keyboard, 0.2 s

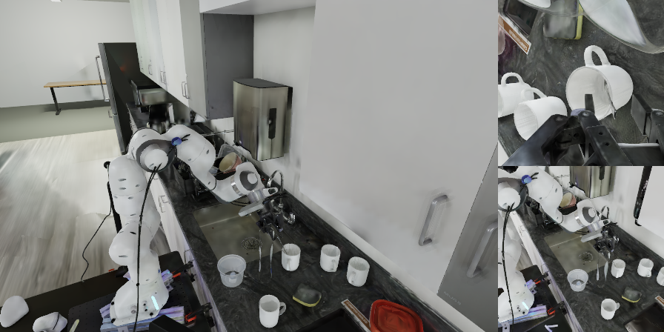R 121 773 956, 44 78 -45, -69 61 39, 38. Camera 1054, 0 42 91, 100 0 0

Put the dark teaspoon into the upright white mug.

> d1 f1 s1 x38
